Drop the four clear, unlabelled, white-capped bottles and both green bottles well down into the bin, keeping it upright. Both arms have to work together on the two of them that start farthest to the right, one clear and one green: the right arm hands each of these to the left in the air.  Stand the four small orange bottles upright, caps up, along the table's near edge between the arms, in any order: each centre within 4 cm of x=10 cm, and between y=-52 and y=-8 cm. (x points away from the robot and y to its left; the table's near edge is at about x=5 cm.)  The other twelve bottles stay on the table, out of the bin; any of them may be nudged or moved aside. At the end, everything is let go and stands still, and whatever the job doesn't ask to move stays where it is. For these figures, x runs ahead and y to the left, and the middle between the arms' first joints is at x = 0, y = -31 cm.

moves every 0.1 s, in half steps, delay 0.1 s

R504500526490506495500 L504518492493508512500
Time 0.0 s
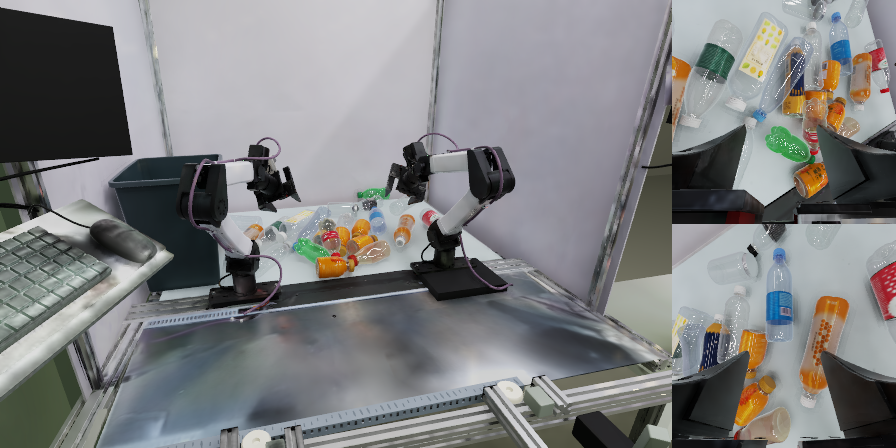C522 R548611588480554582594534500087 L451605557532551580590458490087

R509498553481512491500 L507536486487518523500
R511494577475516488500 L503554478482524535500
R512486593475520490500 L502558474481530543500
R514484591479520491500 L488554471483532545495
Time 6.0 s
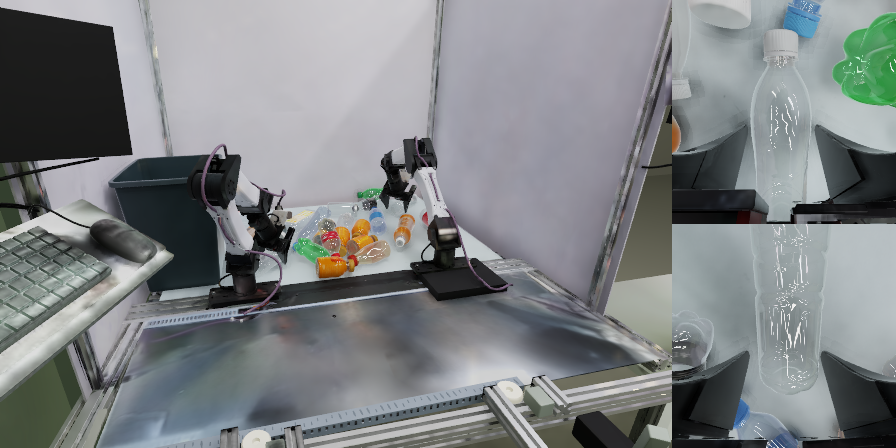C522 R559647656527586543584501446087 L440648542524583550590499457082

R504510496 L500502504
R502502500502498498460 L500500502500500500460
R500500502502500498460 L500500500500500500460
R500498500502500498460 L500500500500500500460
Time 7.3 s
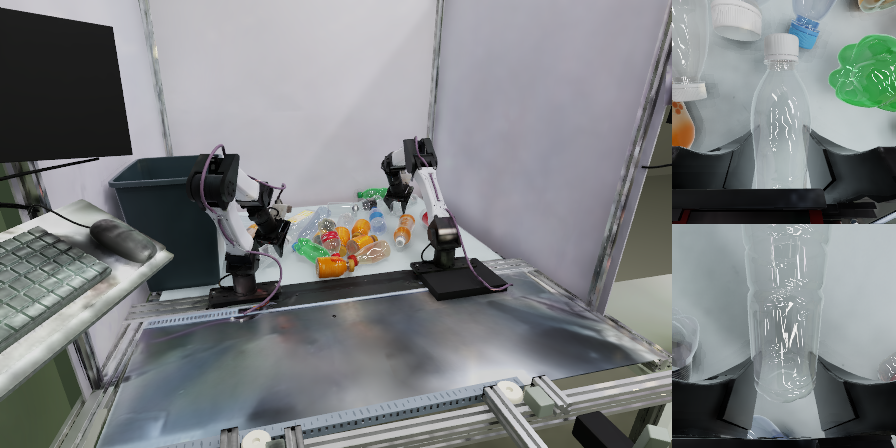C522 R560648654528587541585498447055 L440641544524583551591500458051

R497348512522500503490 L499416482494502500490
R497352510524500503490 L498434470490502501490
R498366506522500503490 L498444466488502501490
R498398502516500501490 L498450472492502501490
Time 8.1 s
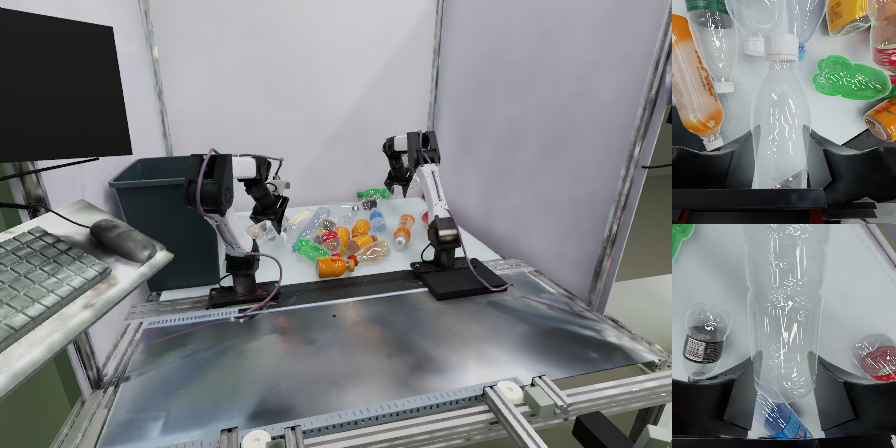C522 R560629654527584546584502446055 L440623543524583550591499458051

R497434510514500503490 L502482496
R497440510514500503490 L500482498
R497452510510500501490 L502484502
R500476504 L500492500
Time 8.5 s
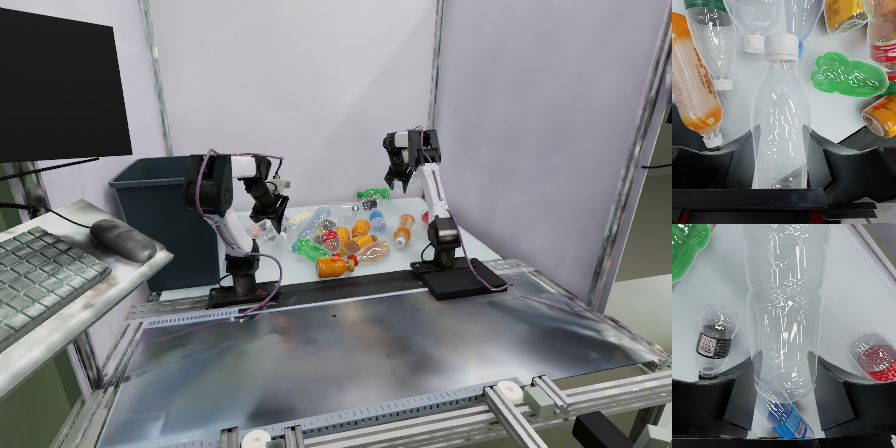C522 R560623655527582550584505447055 L440622542524583550591499458051

hold
R502520494
R500520496
R500520496
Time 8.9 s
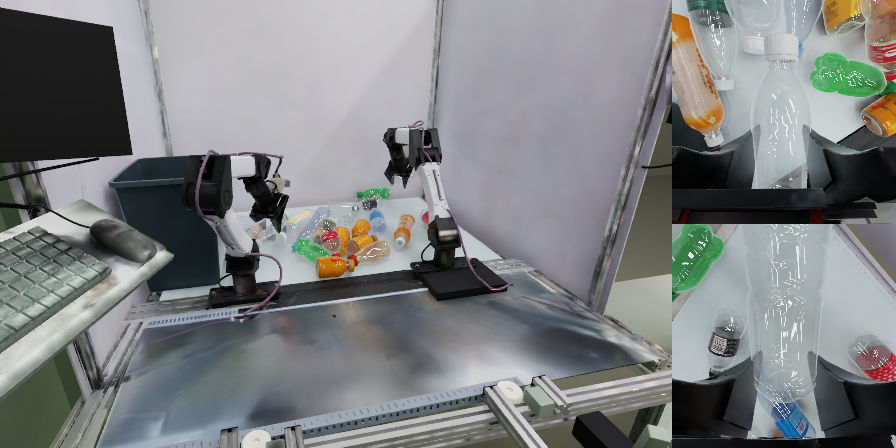C522 R560619656527581553584507447055 L440621542524583550591499458051

R500518498
R500518498
R500518498
R500518498
R500518498
R500516498
R500516498
R500514500
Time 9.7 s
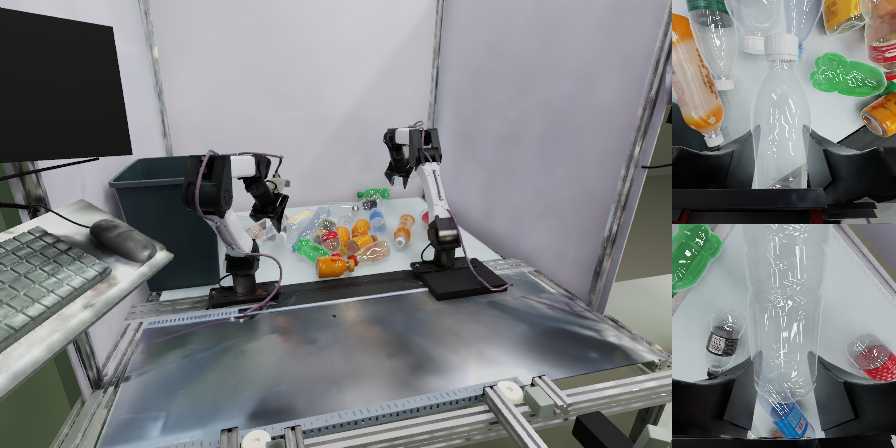C522 R560619655527581552584506447055 L440621542524583550591499458051

R500512500
R500508502
R500506502
hold
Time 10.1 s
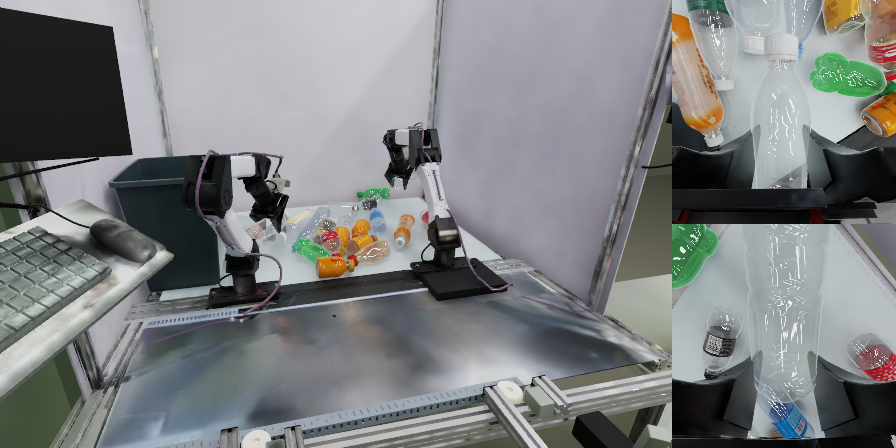C522 R560621655527582551584505446055 L440621542524583550591499458051

hold
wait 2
R470492494504492504490 L499472512504494494490
R441486488508484506490 L497444524509490491490
R421478483509480509490 L496422532513486489490
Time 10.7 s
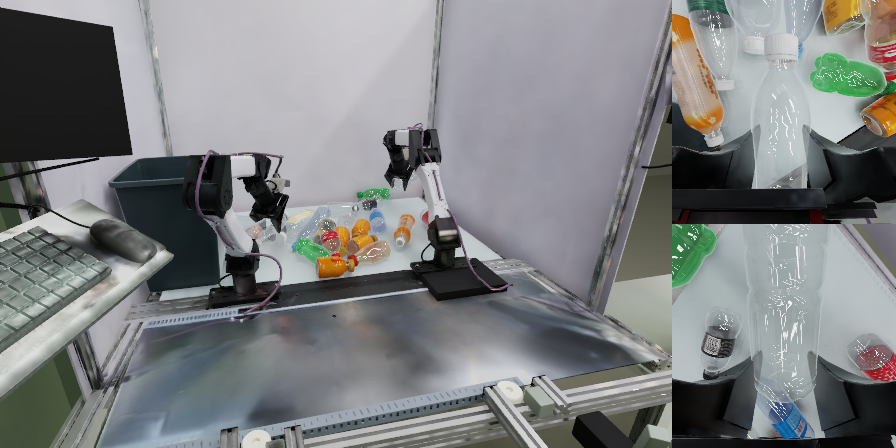C522 R560623655527582550584504447055 L440620543524583551591500458051

R397452480517474513490 L494410530513484487490
R385422481525470518490 L495416522509482485490
R389408481529470520490 L493424514505482484490
R393406483531472522490 L491424511505482482490
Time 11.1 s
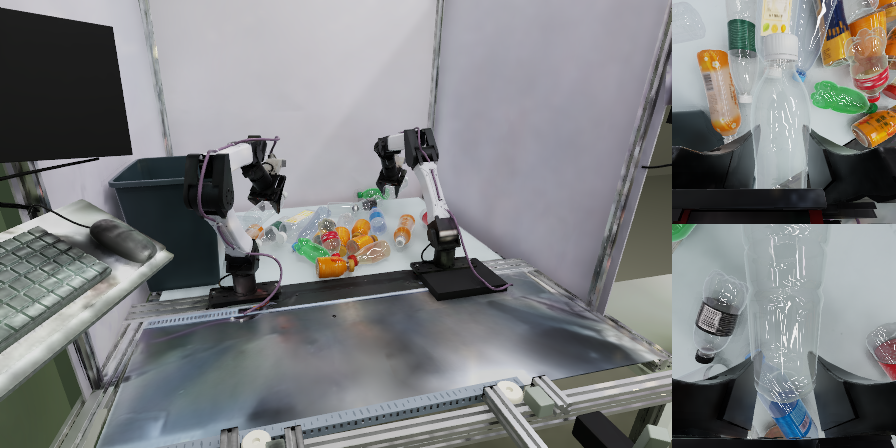C522 R548627649521583551590505456055 L439605549524575562593501464051

R393416481529472522490 L489422509505482482490
R395428475525472522490 L488424507505482482490
R394432471523470521490 L488420505505482482490
R392430467523468521490 L488422503505482482490
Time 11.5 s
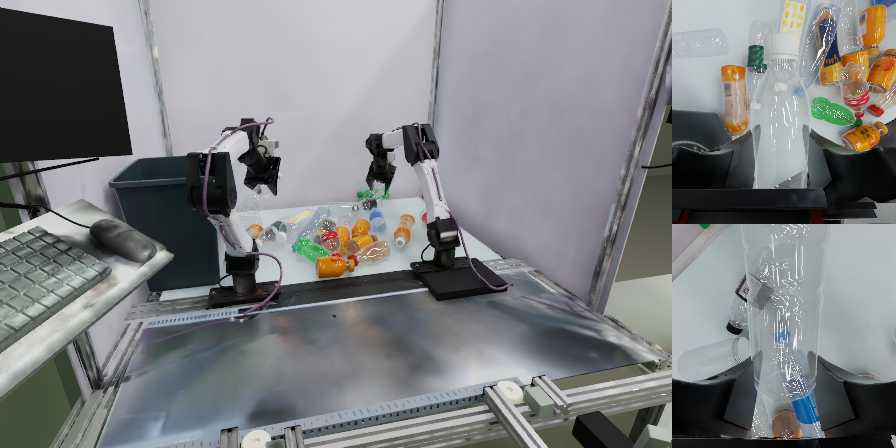C522 R535622645510580559594513467055 L437591552522568570596498472051

R396426467525470524490 L486424501505484482490
R394422465525468524490 L482424499507482484490
R394422463526468526490 L480424497507482484490
R394422463526468526490 L480424495509482485490
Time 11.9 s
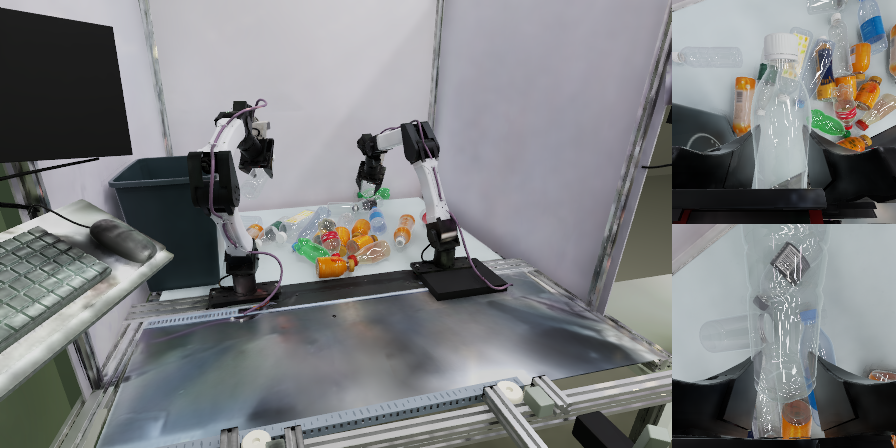C522 R523620639498577563596519480055 L434577553519561577598495480051

R394424459526468526490 L476424493509482487490
R394420459526468528490 L474426492509480487490
R396420459524470528490 L472428492509482487490
R396420457524468530490 L469430490509480489490
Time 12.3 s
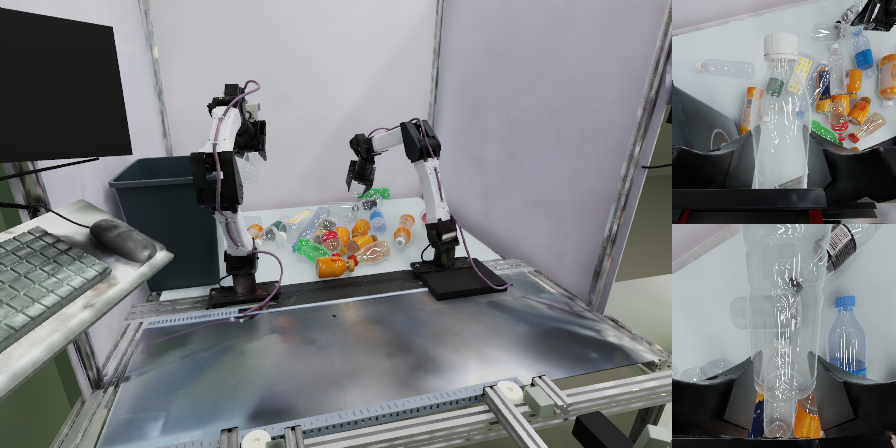C522 R510618632484573567596526494055 L429562552514552584599492489051

R397418455526468530490 L463432488509478491490
R399420452526468530490 L461434486509478491490
R399418448526468532490 L453438485508474495490
R397414447526468532490 L447442485508472497490
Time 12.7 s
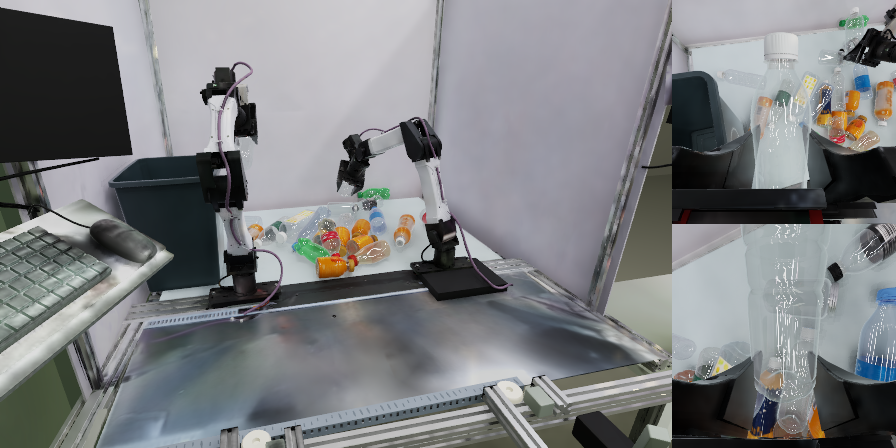C522 R498616625471567568594533508055 L423549550504544590600491500051

R401412448526468534490 L445448487506472498490
R401410446526468534490 L435456486504468502490
R403410442526468534490 L425464487502464504490
R406408440526468534490 L417474487498462506490
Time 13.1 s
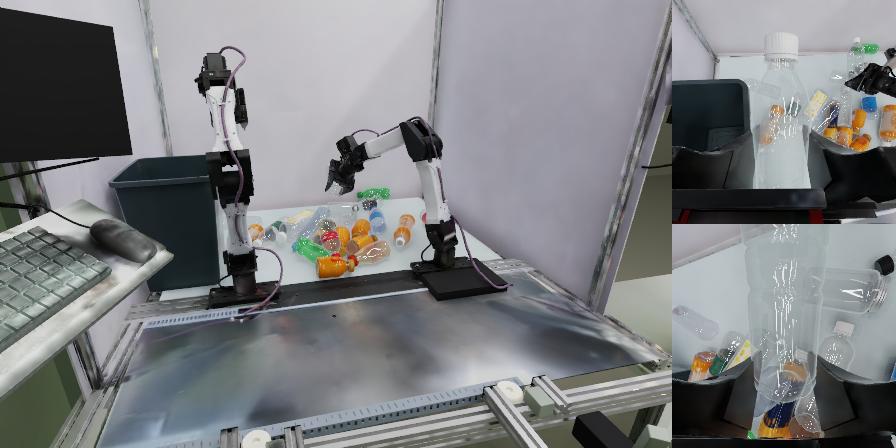C522 R486613618457560568589540522055 L415539548491538592599492513051

R406408436526466536490 L409480484495460510490
R408406434526466536490 L405492484491460511490
R410404432526466538490 L403500484487462513490
R410402430524468538490 L401514484479464511490
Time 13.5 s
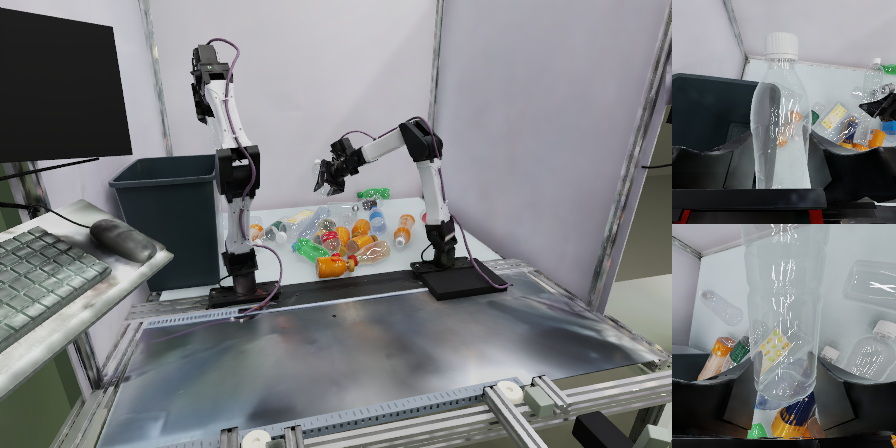C522 R475610609444551565582545535055 L402534545472536589595495532051

R412400426524468538490 L401524484475466510490
R415398425524468540490 L405542486472470506490
R419398421524466540490 L411558484468472502490
R423398419524466540490 L419568485464478498490
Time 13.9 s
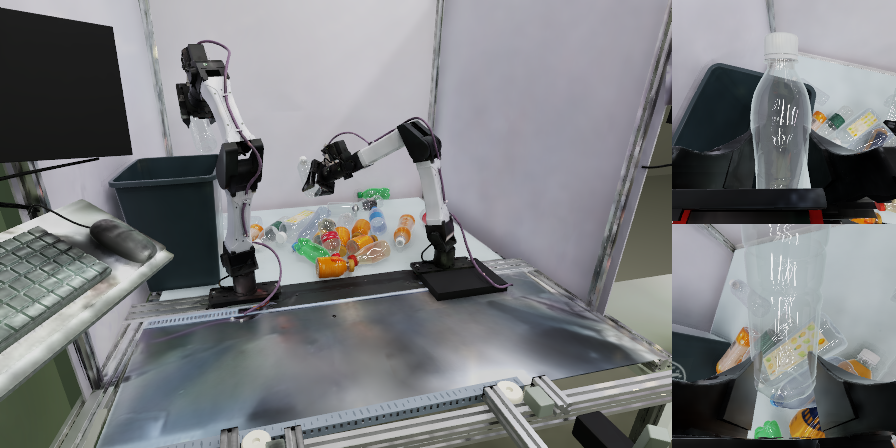C522 R464607600432542560572550548055 L388537543456543579588502548051

R425396417524466540490 L425580487462480494490
R427394413523468542490 L435594490459484487490
R430394409521466541490 L443602488457486483490
R434396408521466541490 L453608487457490481490
